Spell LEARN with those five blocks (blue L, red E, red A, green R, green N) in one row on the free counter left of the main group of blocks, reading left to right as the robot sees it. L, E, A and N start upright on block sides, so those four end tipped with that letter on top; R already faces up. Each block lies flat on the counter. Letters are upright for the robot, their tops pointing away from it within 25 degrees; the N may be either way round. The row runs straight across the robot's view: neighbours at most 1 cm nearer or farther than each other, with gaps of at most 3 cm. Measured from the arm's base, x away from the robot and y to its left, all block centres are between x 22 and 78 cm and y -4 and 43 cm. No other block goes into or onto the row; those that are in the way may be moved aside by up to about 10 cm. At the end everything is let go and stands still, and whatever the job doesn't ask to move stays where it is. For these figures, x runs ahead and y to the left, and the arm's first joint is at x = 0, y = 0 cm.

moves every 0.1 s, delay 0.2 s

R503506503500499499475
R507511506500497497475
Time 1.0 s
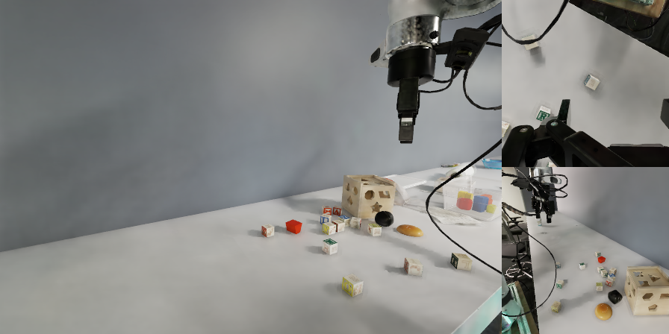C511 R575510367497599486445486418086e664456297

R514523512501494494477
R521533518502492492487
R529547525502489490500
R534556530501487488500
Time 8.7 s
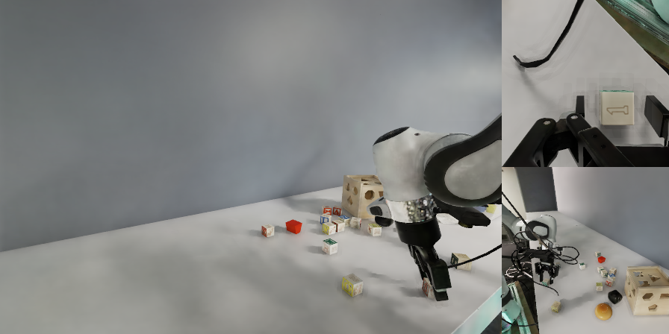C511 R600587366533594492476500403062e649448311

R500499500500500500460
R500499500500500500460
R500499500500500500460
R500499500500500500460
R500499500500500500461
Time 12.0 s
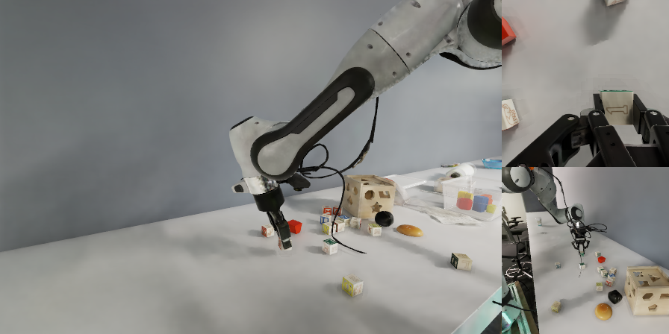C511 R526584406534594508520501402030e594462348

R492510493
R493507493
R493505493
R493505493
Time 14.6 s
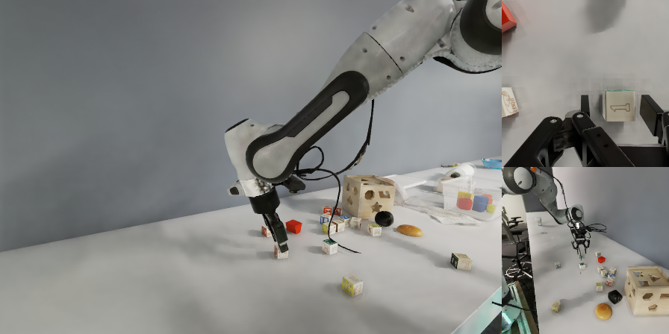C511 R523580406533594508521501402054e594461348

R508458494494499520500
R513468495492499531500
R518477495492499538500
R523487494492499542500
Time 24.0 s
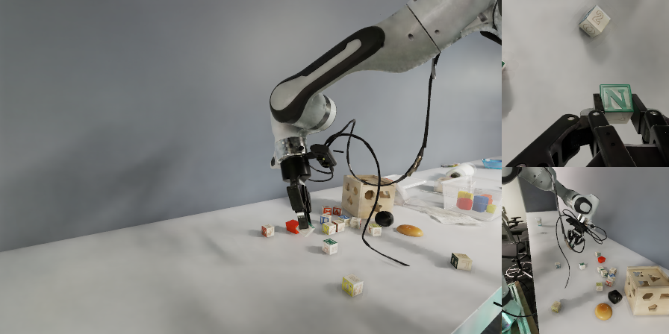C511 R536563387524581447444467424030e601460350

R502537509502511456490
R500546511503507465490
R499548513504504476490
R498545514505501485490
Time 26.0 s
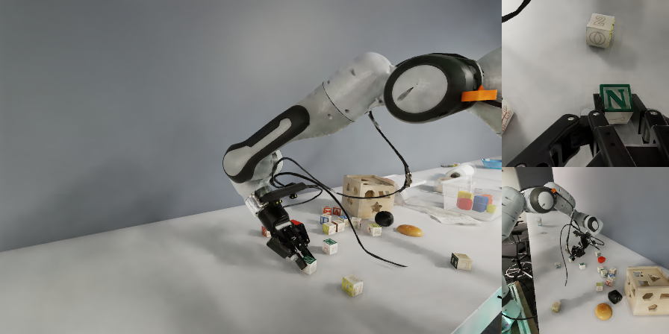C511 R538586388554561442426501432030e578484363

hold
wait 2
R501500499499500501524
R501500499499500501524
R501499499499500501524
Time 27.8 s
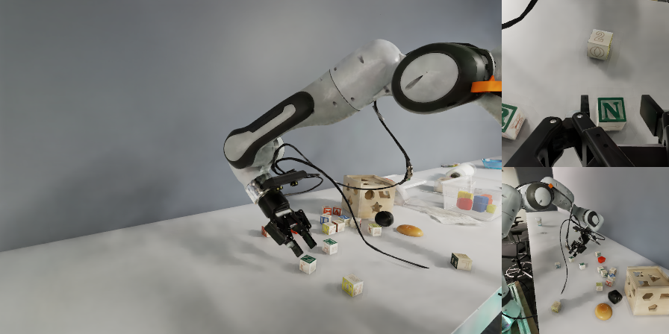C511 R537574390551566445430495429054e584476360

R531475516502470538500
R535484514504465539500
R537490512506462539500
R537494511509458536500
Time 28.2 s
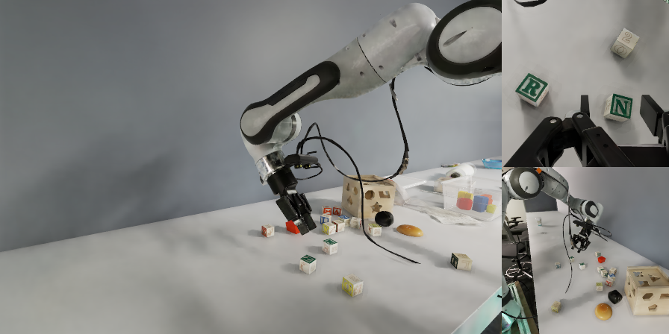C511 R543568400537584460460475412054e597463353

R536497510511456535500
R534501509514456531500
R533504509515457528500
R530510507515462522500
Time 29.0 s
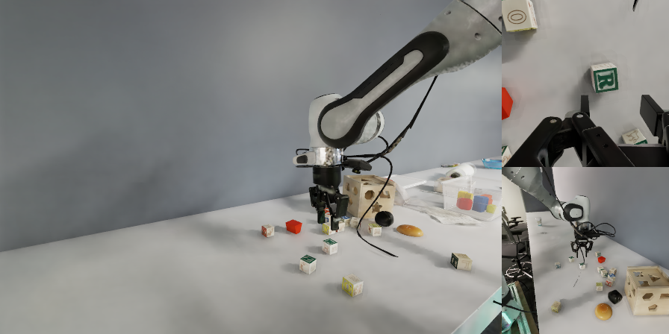C511 R557573410503600496540495408054e623448336

R502503501503496502500
R501497502502498501500
R500495503
R500495502
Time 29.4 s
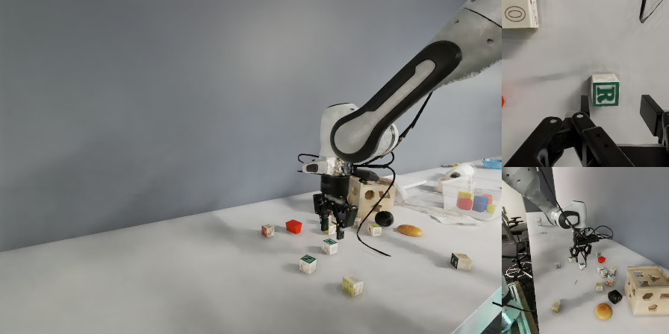C511 R559577409501600499545498411054e624448334

R500495502
R500495502
R501496501
R501498500
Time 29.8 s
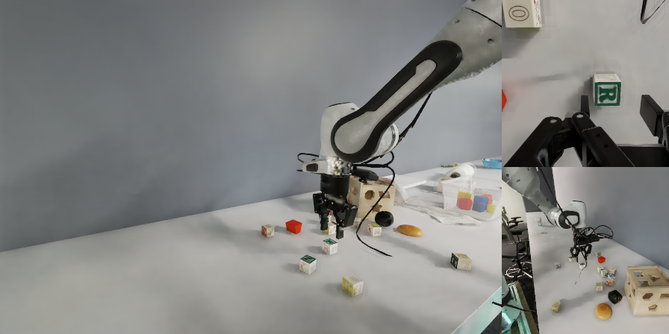C511 R558576410500600500546500411054e625448334

hold
hold
hold
hold
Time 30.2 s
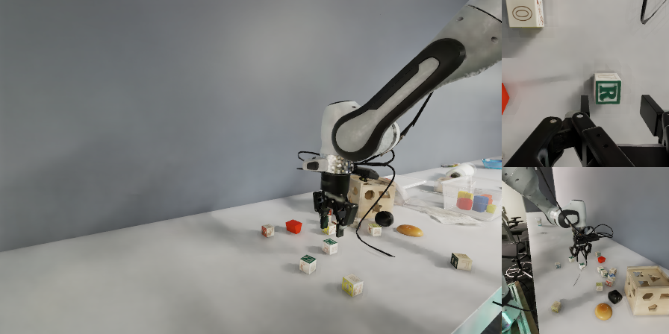C511 R558576410500600500546500411054e625448334

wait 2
R499506502500500500508
R499513502500499500508
R499521502500499500507
R499528502
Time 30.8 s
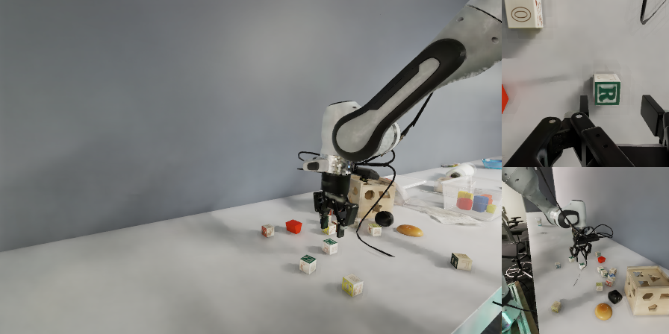C511 R559576410500600500546500411062e625448334

R498530502
R498529503
R497525503
R497521503
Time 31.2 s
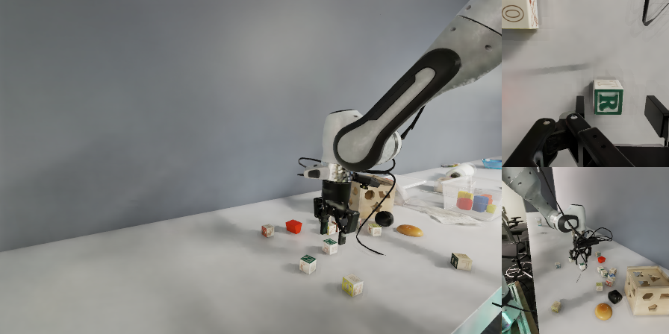C511 R559584409500600501547501412062e622448337

R497515503
R497510502
R497506502
R497504502
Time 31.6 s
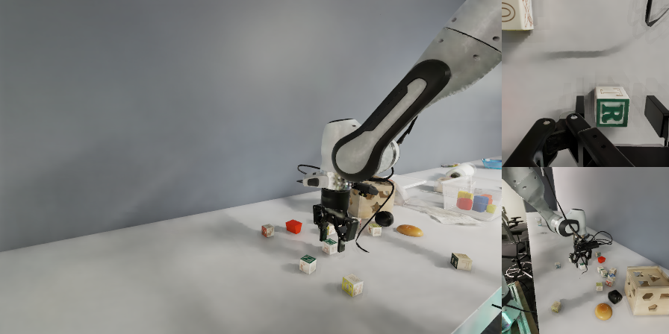C511 R559587410500600501547500412062e620449339

R497504502
R497504502
R497504502
R497503502
R497502502
R497501502
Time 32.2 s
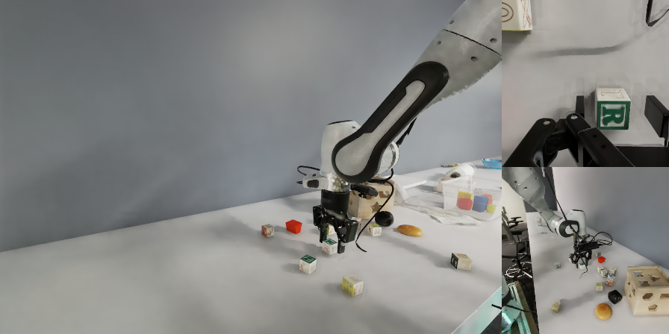C511 R559588410501600501547500412062e619449339

R497500501
hold
hold
hold
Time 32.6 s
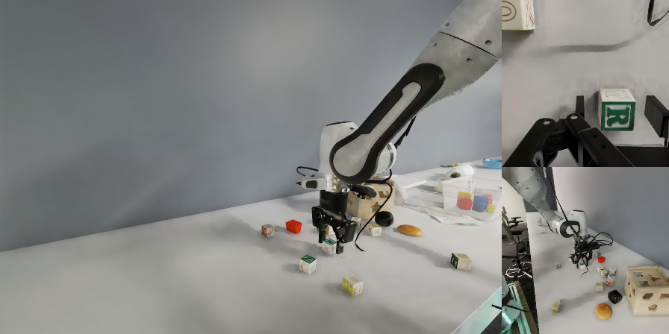C511 R558588411500600500547500412062e619450340

hold
hold
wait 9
R501499498500500500460
R501499498500500500460
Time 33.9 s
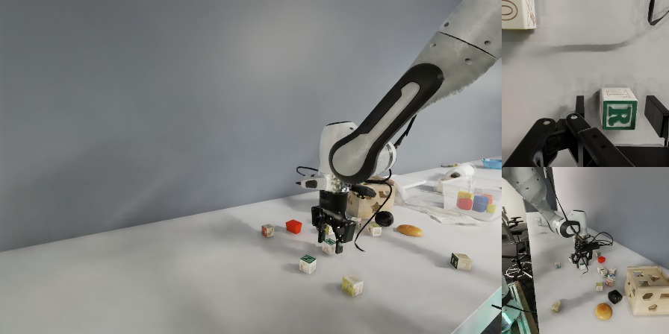C511 R558588411500600500547500412062e619450340

R501499498500500500460
R501499498500500500460
R501499498500500500461
R501499499500500500470
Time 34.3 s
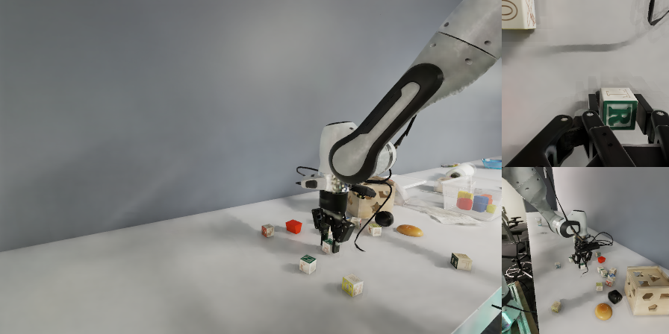C511 R558588411500600500547500412030e619450340

R501492499500500500470
R501484499500500500470
R500473499
R500463500
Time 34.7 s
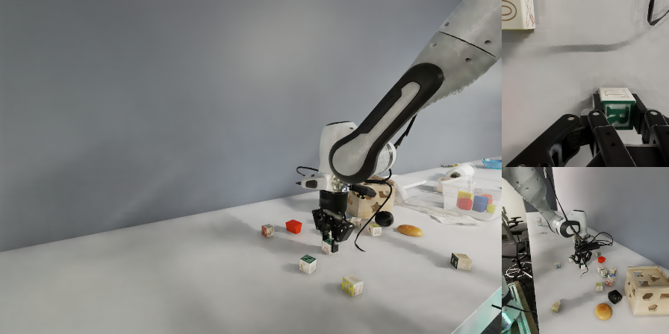C511 R559587410500600500547499412030e620449339

R496453498501506501490
R494447496501513500490
R487453489501530500490
R480462482501545500490
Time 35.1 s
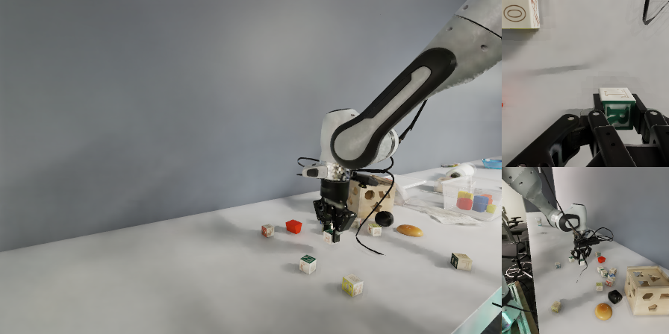C511 R558577410500600499543499410030e624448334

R475476477501556500490
R473487475501562499490
R472494475500565499490
R472497476500566499490
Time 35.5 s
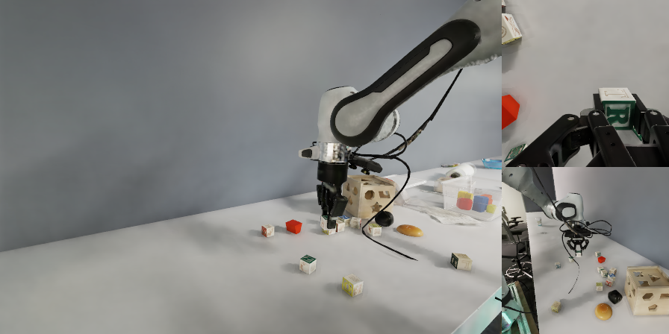C511 R552567403499600500495500400030e628447329

R472498477500567499490
R472499478500567499490
R472499478500568499490
R471500479500568500490
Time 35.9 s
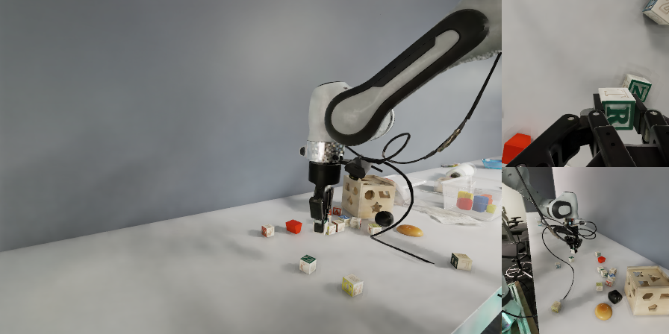C511 R543566393500600500428500431030e627447327

R470501479500568499490
R470502479499568499490
R469505479499568500490
R469507479499568500490
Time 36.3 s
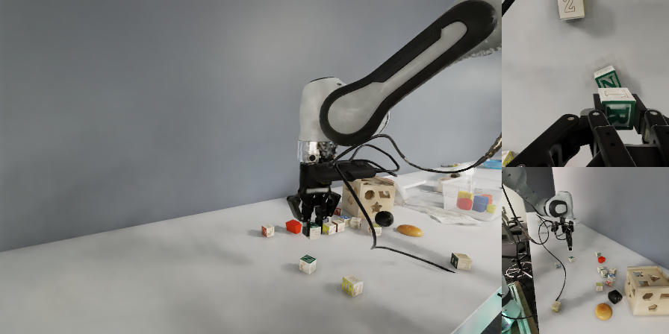C511 R537565386499600501401500483030e625447326

R469513481499565500490
R469519482500563500490
R473532487500550500490
R478542493500538500490
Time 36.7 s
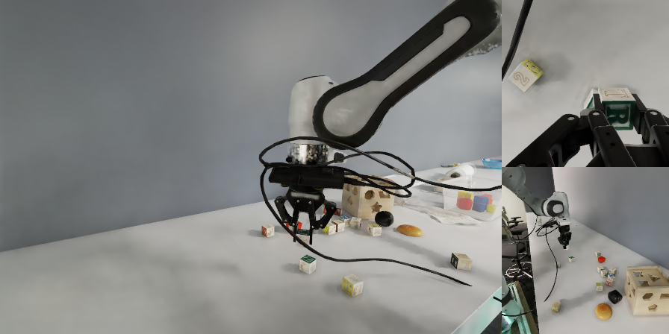C511 R530567378500600500412500548030e622447327

R485543500500523500490
R490541505501513500490
R495534508502507500490
R499528510502504500490
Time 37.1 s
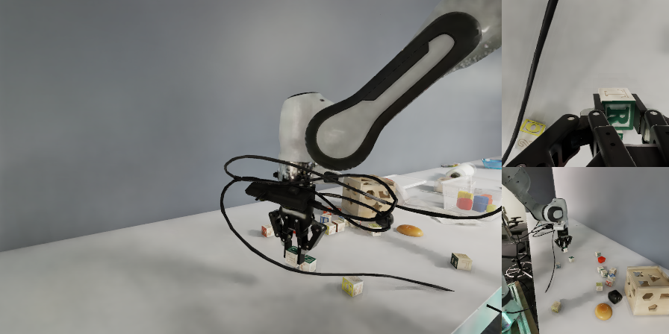C511 R525577374500600498430501572030e617449331

R503522513502503500490
R506519515503502500490
R506517516503502500490
R506517515503501500490
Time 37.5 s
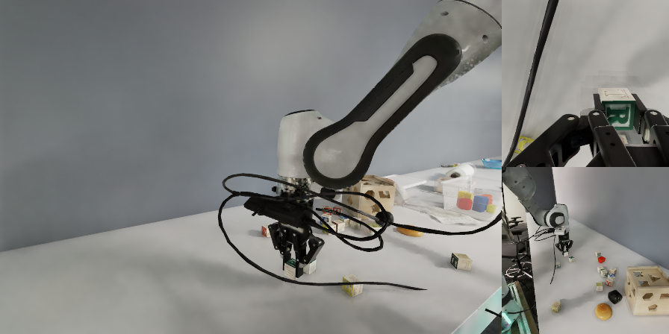C511 R526584375500600497432502573030e613450334

R503514512
R501511509
R500508508
R499506508
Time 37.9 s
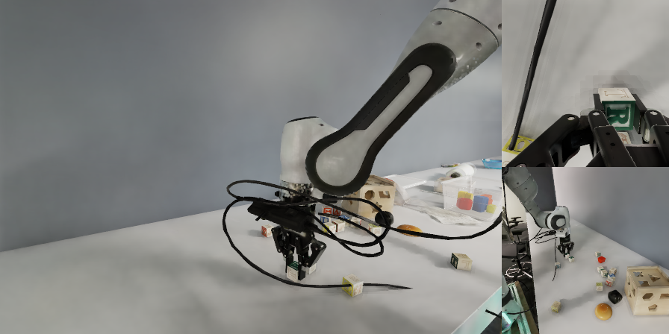C511 R528586377500600498432502574030e612450336

R499506508
R499506508
R500505506
R500504504
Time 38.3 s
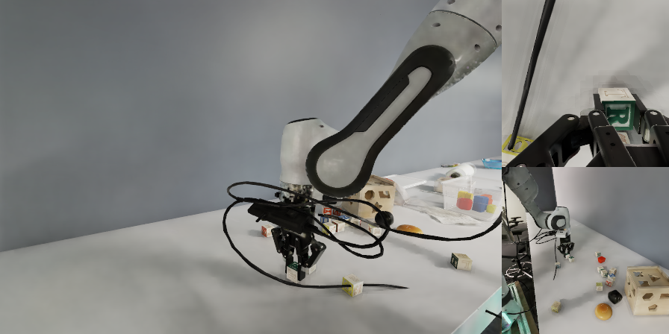C511 R527587378500600499432501573030e612451336

R500502502
hold
hold
hold
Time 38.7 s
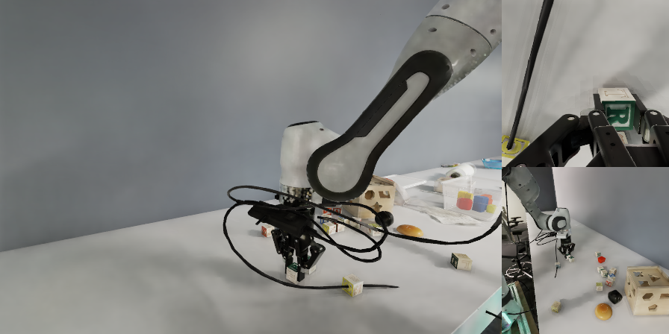C511 R528588379500600500432500574030e611451337

hold
R500499500500500500524
R500499500500500500524
R500499500500500500524
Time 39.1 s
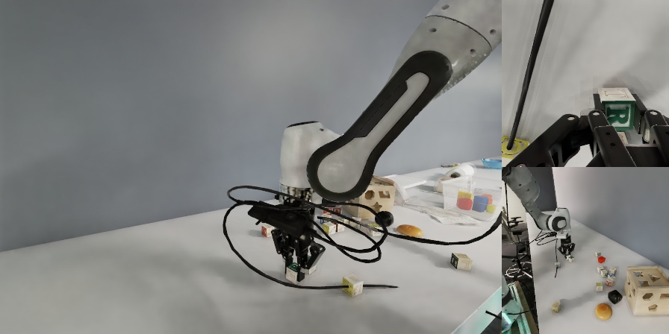C511 R527588379500600500433500574034e611451337

R500498500500500500517
R500498500500500500507
hold
R500492500
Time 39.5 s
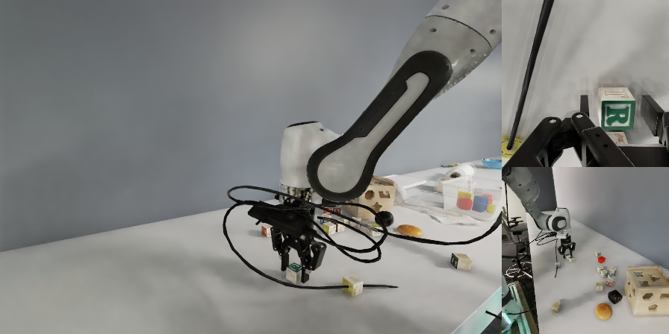C511 R527588379500600500433500574054e612451337

R500485500
R500476499
R502469498
R504461499
R505456500498501499500
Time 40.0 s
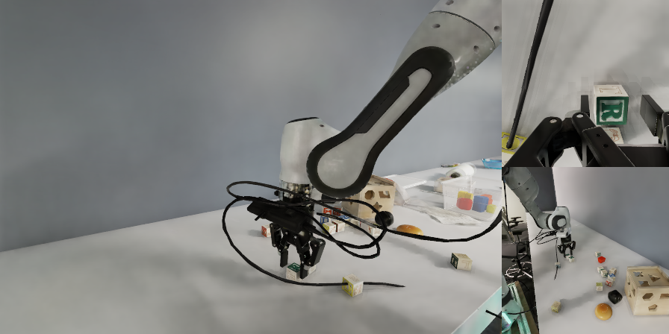C511 R527583380500600502433498574054e614450334

R513456515497505500500
R522459531497508500500
R532469552497512500500
R538478564496515500500
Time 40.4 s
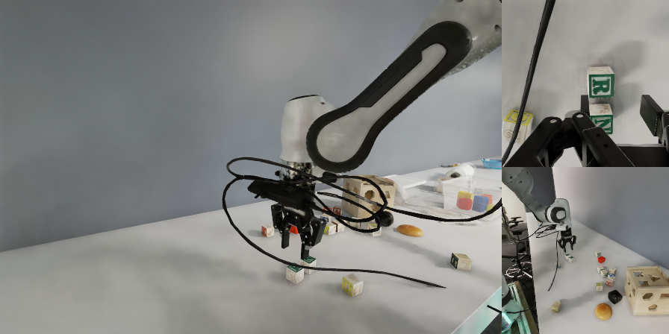C511 R530571387500600503438498578054e619448331

R540488570496516501500
R539495571496516501500
R537500571496516501500
R534503572495516500500
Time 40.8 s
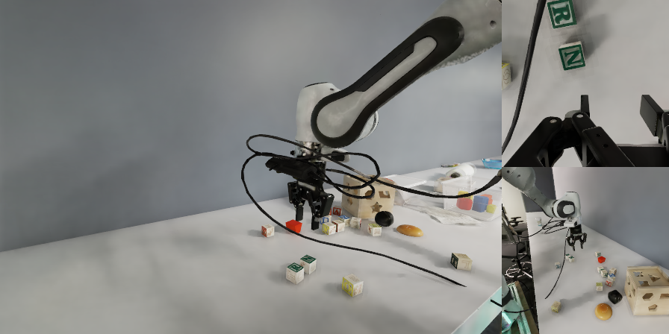C511 R543566408500600504452496587054e622448333

R532505574495516500500
R531505576495516500500
R531506578496516500500
R531506578496517500500
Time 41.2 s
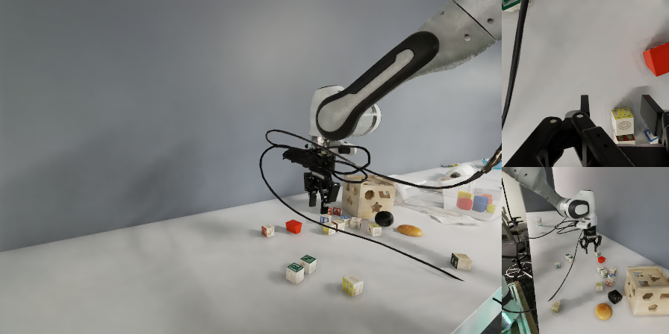C511 R558565434500600504471497596054e620450342

R530507578496517500500
R529507579496518501500
R526511576495518501500
R524515574495517502500
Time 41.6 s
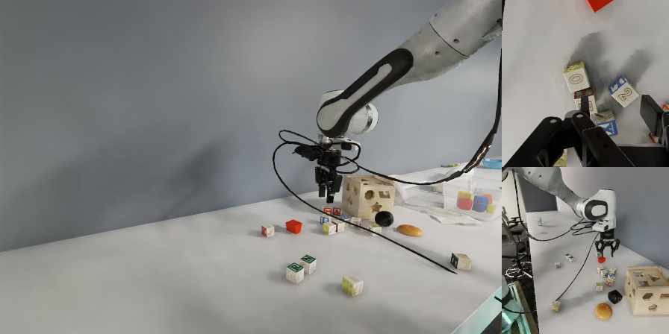C511 R571565458501600504489496599054e618455355

R518522564496514502500
R512528554496512502500
R503531536496508502500
R496530522496506502500
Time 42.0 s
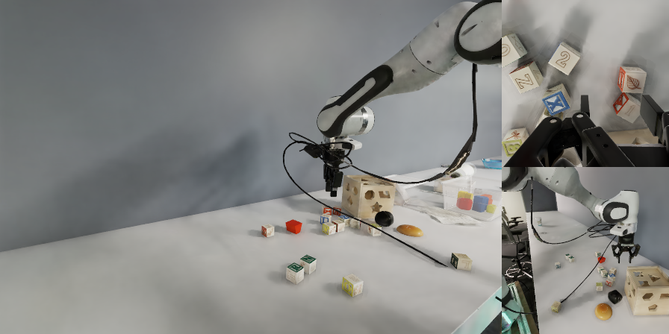C511 R581570477502600503504497600054e615462367

R492521510496503502500
R490512504497502502500
R491505501497501503500
R491502500498501503500
